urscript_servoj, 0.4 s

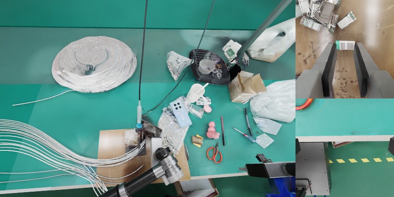R joints 120 -74 -84 -106 16 137 -1, 394 -410 118, 1 1 -100, 0 -100 -1, 82. L joints -121 -106 151 -74 -20 103 27, 463 14 22, 0 0 -100, -100 3 0, 15. Camera 430 90 773, 44 -8 -89, -6 -100 6
servoj([2.0981, -1.2999, -1.4617, -1.8458, 0.2755, 2.3878, -0.0240]) # right
rq_move(0) # right
servoj([-2.1087, -1.8507, 2.6351, -1.2954, -0.3496, 1.7901, 0.4742]) # left
rq_move(208) # left

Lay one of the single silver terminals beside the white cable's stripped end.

servoj([-2.1501, -1.7404, 2.7203, -1.4080, -0.4690, 1.7879, 0.9099]) # left
rq_move(216) # left
